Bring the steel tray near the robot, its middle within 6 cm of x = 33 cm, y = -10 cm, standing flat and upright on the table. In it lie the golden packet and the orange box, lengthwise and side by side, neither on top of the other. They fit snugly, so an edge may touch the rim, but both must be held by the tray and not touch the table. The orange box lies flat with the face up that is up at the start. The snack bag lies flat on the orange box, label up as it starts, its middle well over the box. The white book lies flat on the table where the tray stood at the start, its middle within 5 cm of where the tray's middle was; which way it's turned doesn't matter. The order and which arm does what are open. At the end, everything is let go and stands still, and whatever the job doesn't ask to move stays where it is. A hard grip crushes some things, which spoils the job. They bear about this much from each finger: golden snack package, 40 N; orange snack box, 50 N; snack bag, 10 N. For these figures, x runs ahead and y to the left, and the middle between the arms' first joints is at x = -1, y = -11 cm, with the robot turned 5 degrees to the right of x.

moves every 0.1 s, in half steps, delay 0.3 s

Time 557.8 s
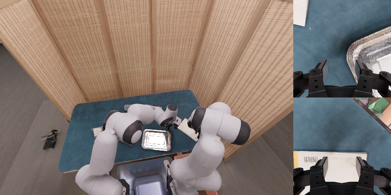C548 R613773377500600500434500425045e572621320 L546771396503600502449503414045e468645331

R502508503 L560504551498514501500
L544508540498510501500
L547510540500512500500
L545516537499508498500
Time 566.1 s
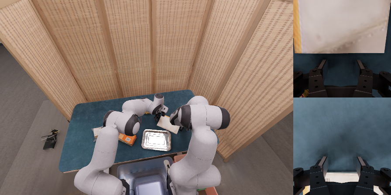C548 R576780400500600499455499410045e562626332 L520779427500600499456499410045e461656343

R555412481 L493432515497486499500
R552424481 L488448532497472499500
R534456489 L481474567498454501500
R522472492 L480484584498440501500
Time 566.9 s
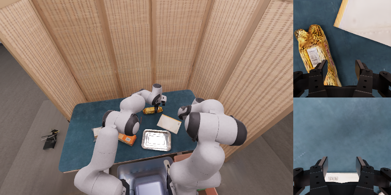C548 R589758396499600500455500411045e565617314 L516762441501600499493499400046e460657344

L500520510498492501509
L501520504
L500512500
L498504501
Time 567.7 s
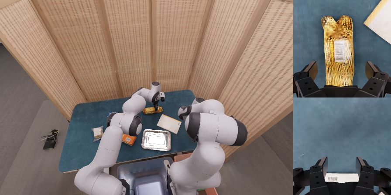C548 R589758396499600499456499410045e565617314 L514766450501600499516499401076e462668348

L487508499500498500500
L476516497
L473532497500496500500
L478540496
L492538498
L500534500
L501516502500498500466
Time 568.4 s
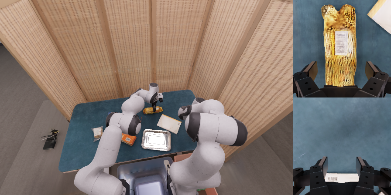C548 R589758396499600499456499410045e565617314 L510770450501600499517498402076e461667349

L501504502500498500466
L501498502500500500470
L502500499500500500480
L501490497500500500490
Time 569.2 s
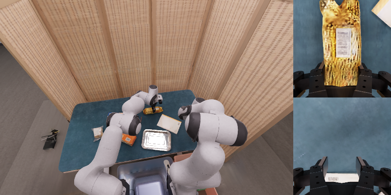C548 R589758396499600499456499410045e565617314 L509775450501600499518499402043e461669349

L499474498
L500494500
hold
hold
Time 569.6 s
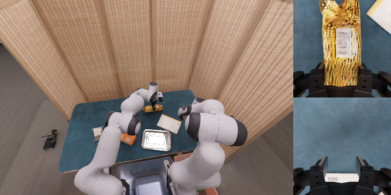C548 R589758396499600499456499410045e565617314 L509766450501600499518499402043e461664348

hold
L502486499
L501476497
L502454482500502500500
L502440464500504500500
L506450431500508500500
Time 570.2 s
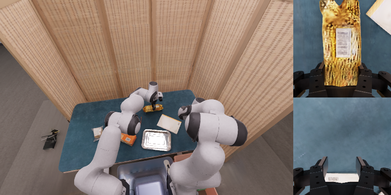C548 R589758396499600499456499410045e565617314 L509764450501600499518499402043e460663347

L508466409500510500500
L510500381500512500500
L512514370502514499500
L512524363502516499500
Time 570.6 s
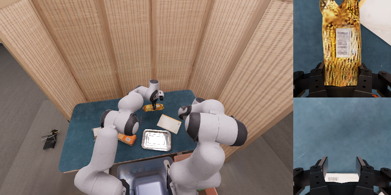C548 R589758396499600499456499410045e565617314 L510754441501600498514498401043e459651341

L512526366502516499500
L511530371502514499500
L512534373503514501500
L509542389503512501500
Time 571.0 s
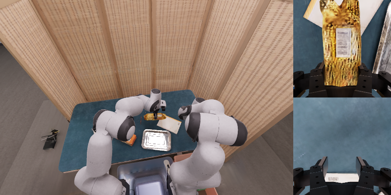C548 R589758396499600499456499410045e565617314 L513757414501600498504498400043e457636329

L509548404502510499500
L503552444502506499500
L498552470
L501538494
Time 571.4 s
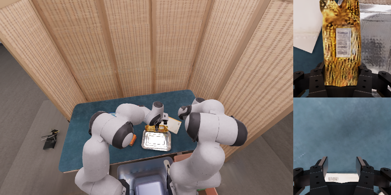C548 R589758396499600499456499410045e565617314 L516765389500600498494498400043e457629320

L503528501
L502510503
hold
L501500502502502499521
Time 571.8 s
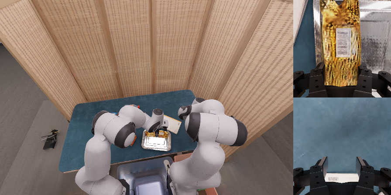C548 R589758396499600499456499410045e565617314 L516774383501600498492498400043e459631322

L500500500500502500521
L500500500500500500518
L499500498500500500508
hold
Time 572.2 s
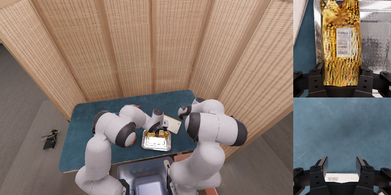C548 R589758396499600499456499410045e565617314 L516775383501600499491499400050e459632322

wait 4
R488500496 L500486500
R473500492 L497474499
R437500483500498500500 L478448500
R412500478 L463432499498504501500
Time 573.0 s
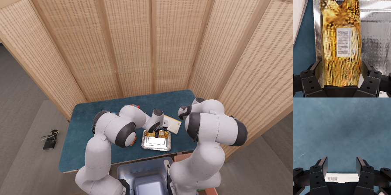C548 R589758396499600499456499410045e564617313 L516774383501600499491499400063e459631322

R385502470 L425434503498508501500
R374502465 L400448503499508498500
R369502464502498499527 L375476506499508498509
R367500465502498499527 L371490506499510498509
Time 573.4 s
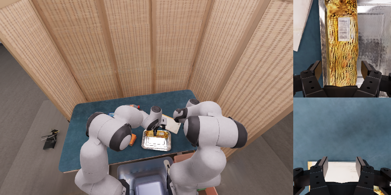C548 R575758392499600499456499410045e562616309 L510764384500600499489499401063e454626316

R370500466500500500523 L372498505500512500507
R370502466501500502515 L372500508499512498500
R367502465501500502506 L369500508500512500500
R367502465 L370498509501512497500
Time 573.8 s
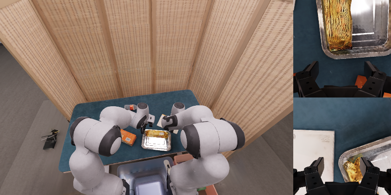C548 R547758385500600499458499409062e557614303 L485758386500600499482499402072e445620307

R367500465500498500500 L373498510502512499500
R368502467 L372500508499510498500
R368504467 L370500509500510500500
R368504467 L370500509500512500500
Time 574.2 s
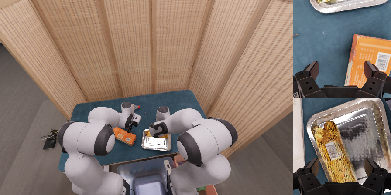C548 R520758377500600500459500409072e552614301 L457758388500600499473499404072e439618304

R372506469 L376504510500512500500
R375508470498498501500 L381506511499510498500
R398516476 L406516511499508498500
R420520482 L425520511499506498500
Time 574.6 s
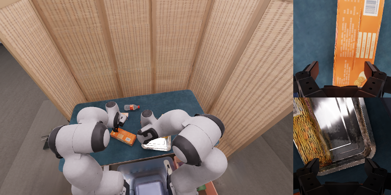C548 R492758369500600500459500409072e545616304 L429758389500600499466499406072e433618304

R455524492 L463522506
R474522498 L483520507500502500500
R493514500 L498512504
R498504501 L501504504
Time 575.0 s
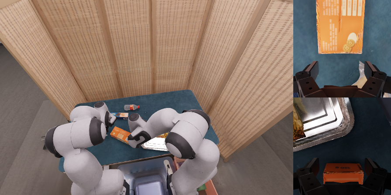C548 R473761364499600499460499408072e539619311 L410761390500600498461499408072e428619308

L499500503
hold
hold
hold
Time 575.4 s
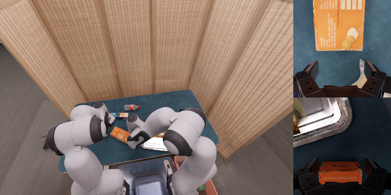C548 R471763364499600499460499408072e537620314 L409763391500600499460499408072e427620310

R498514501500500500473 L498514501500500500473
R497528502500500500473 L499528503500500500473
R495550503500500500477 L499550506500500500476
R493560505500500500486 L497562507500500500486
R493548505502500499495 L497550507
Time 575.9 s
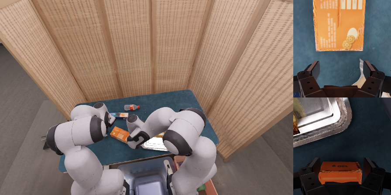C548 R471765364499600499460499408064e536621315 L409764391500600498460499408064e427621311

R495532506 L499532506
R488510508 L507508500
R484502509 L514502495
R480500509 L522500492
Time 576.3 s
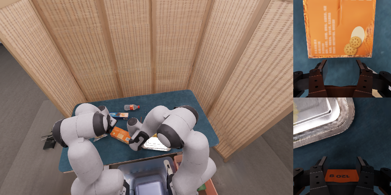C548 R470775364500600499460499408045e532625322 L409775392500600498460498408045e425626320

R481502508 L522498492
R484502509 L519496492
R484502509 L516498491
R484494509 L516494491
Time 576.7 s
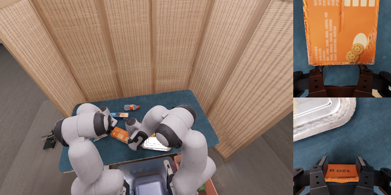C548 R467776365500600500460500408045e530627323 L411776391500600498460498408045e426626320

R486488507 L514488493
R487474506 L513472494
R487460506 L512462492
R488454504 L513460491
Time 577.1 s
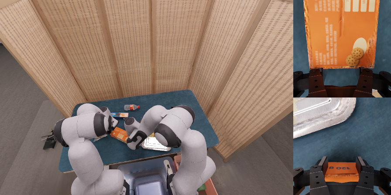C548 R467776366501600499460500409045e530627323 L412775391500600499460499408045e426625319

R488460504 L512466489
R488474504 L515480490
R489482505 L513486491
R486490505 L513494491
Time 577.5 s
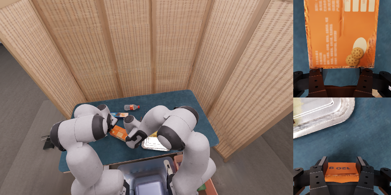C548 R467769366502600499459500409045e532624320 L412768391500600499460499408045e427622314

R486494505 L513498491
R486496505 L513500491
R486496505 L514500493
R486496505 L514500493
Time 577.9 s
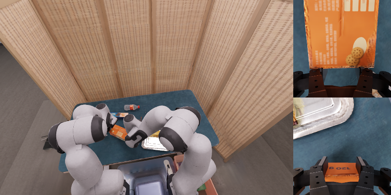C548 R467766366502600499460500409045e534623318 L412766391500600499460499408045e428621311

R486496505 L514500493
R486496505 L514500493
R486496505 L514500493
R492486506 L518492490
R498478504 L524482489
R527468501501494504500 L550472480499494498500
R552466498501492504500 L573470472499492498500
R586468494501488504500 L605472462499490498500
R601470491501486504500 L620474456499486498500
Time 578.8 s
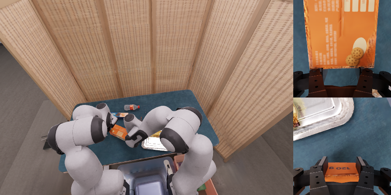C548 R469764366501600499460500408045e536621315 L414764390500600499461499408045e429620309

R610474490501486504500 L628478450500484500500
R612476490502484503500 L632480452500486500500
R611478492502484503500 L631484454500486500500
R611478492502484503500 L631484454499484498500
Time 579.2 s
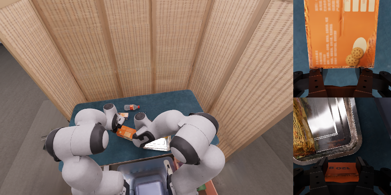C548 R489759364501600498468499405045e545616303 L433758384500600499469499405045e433616300

R611482492502484503500 L632486452499484498500
R611484492502484503500 L634488454501486497500
R602502493502486503500 L625504460502486499500
R591514495501486502500 L618518463502486499500
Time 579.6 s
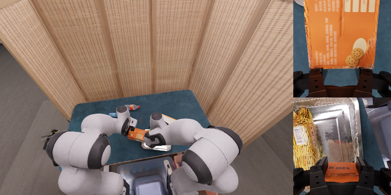C548 R516755361501600499479499402045e554613288 L457755375500600498479499402045e438614292

R562540498501490502500 L588540473502490499500
R543552502501492502500 L571554483501494497500
R512562506 L543562495
R500562507 L529562500
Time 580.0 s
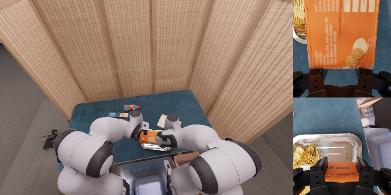C548 R538757359500600498488499401045e559613281 L479757367500600498489498401045e443615292

R490544517 L520544511
R487528524 L520528518
R488512525 L520512518
R490512517 L520510511
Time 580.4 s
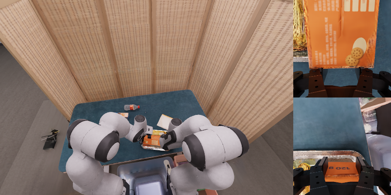C548 R544769358500600498490498401045e557613296 L484769365500600498491498400045e445618304

R497508507 L511506502
R505502507 L502502503
R515498504 L489498502
R524498500 L477500501
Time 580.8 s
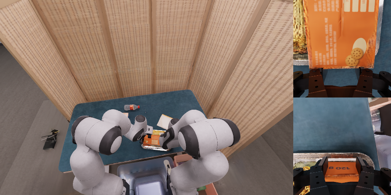C548 R544773361500600498490498400045e555615305 L484773368500600498491498400045e446621310

R520498498 L481498501
R509498499 L493498500
L503498498
hold
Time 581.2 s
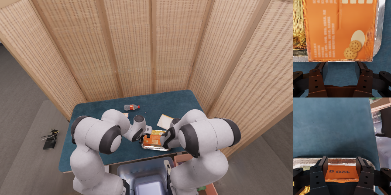C548 R547773362500600499490499400045e556615305 L482773369501600498491498400045e446621310

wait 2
R507504510 L494502509
R517508517 L488506521
R528520527 L479518534
R529528528 L479530536
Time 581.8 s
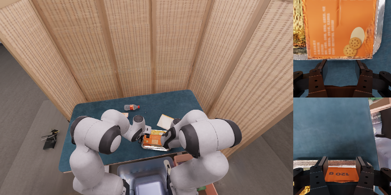C548 R548773362500600499491499400045e556615306 L481773369501600498491498400045e445621310

R515530519 L489532522
R505526507 L497526507
R493514500 L509512499
R488504501 L514506500
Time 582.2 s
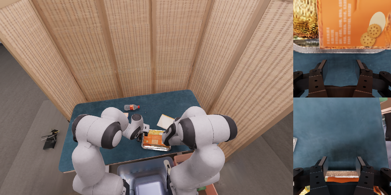C548 R552777366500600499491499400045e556617313 L478777374501600498491498400045e445623315

R485500503 L516502501
R481500501 L516502501
R484500501 L513502501
R484500501 L514502500
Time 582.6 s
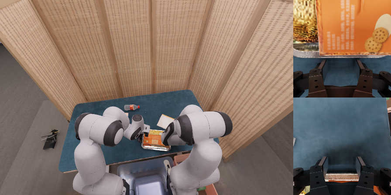C548 R551779367500600499491499400045e555618317 L479779374501600499491499400045e446625318

R486496500 L516496501
R486490500 L516492501
R478486500 L507488500
R471486500 L502484499
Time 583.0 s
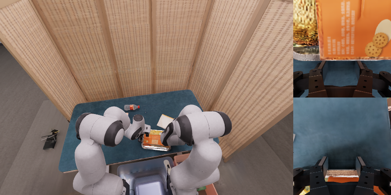C548 R550779367500600499491499400045e554618317 L480779374501600498491498400045e446625317

R452492497 L482488495
R439496496 L469494494
R423496495 L455498495
R419496495 L449498494
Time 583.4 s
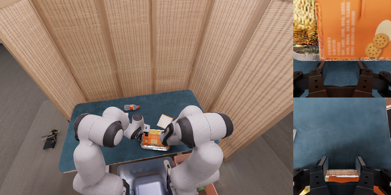C548 R547777367500600499491499400045e554617315 L478777374500600498491498400045e445624316

R416498495 L447496493
R416500495 L446496496
R423500497 L452496497
R428498498 L459498497
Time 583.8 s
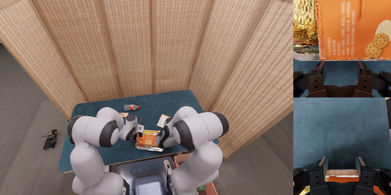C548 R535777365500600499491499400045e550617314 L465777372500600498491498400045e441622314

R443500498 L473500497
R451504500 L482502498
R467508501 L498506501
R476508504 L507508503
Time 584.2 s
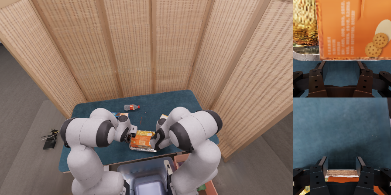C548 R522777364500600499491499400045e546618314 L452777371500600498491498400045e437621312

R492504503 L507506503
R499500503 L501502504
R511496502 L489500505
R523498499 L479500505
